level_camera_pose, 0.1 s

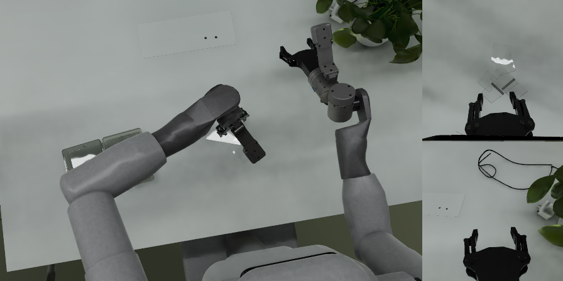R 240 1017 397, -25 58 77, 95 2 30, 72. L 67 1063 181, 16 99 -1, -80 12 -59, 59. Camera 1131, 0 99 13, 100 0 0
R560754349475558577595502530072 L517766295516599499420512441059

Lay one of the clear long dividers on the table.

L517767297511599499408510463059
